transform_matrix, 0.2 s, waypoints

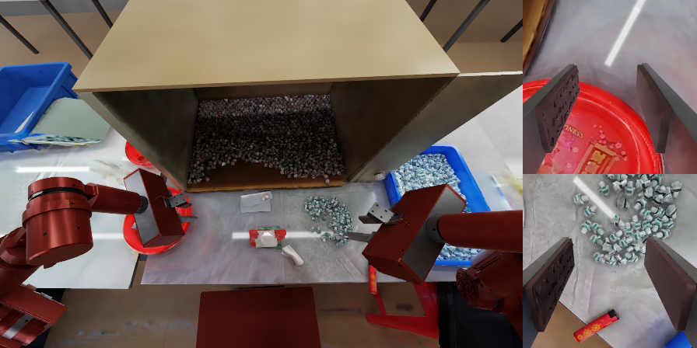R 448 -274 143, 21 18 -96, 67 -74 0, 46. L 526 158 72, 16 -21 -96, -89 -45 -5, 38. Base. Camera 374 -52 589, 45 0 -89, -4 -100 -2
right matrix: 0.714 0.669 0.205 0.448 0.644 -0.743 0.182 -0.274 0.274 0.002 -0.962 0.143; gripper: 0.046
left matrix: 0.428 -0.889 0.162 0.526 -0.866 -0.454 -0.210 0.158 0.261 -0.050 -0.964 0.072; gripper: 0.038
base: 0.000 0.000 0.000

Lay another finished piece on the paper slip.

left matrix: 0.385 -0.917 0.107 0.521 -0.906 -0.397 -0.143 0.213 0.174 -0.042 -0.984 0.069
